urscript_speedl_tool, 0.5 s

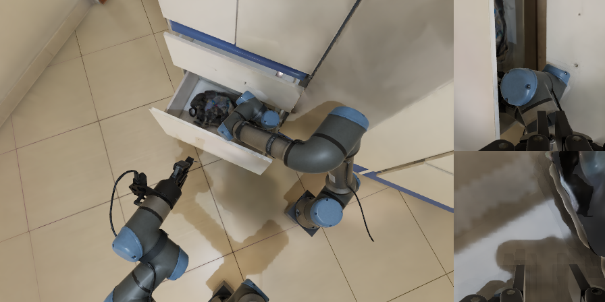R 126 1184 449, -18 95 25, -59 -31 74, 35. L -122 738 162, 36 50 79, 21 -87 45, 8. Camera 1269, 0 97 26, 100 0 0

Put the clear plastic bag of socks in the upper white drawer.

speedl(in_tool([-0.009, 0.005, 0.003, -0.01, -0.03, 0.12]), a=5) # right
rq_move(154) # right
speedl(in_tool([0.000, 0.000, 0.000, 0.00, 0.00, 0.00]), a=5) # left
rq_move(255) # left
